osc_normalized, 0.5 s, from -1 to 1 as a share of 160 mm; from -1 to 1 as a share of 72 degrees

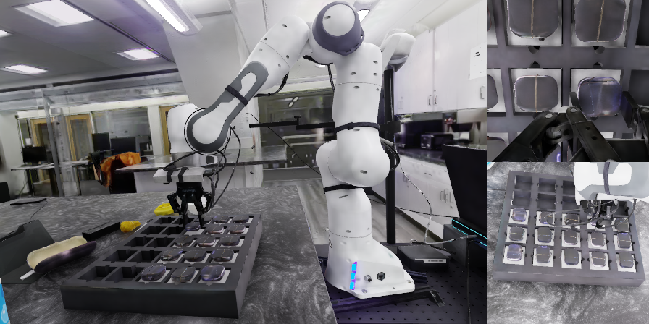R 447 -18 77, 0 0 -100, 100 -7 0, 44. Camera 197 733 349, 11 -99 -13, -99 -10 -8

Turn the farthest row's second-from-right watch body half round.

[0.004, -0.001, -0.022, 0.000, 0.000, 0.000, 0.26]
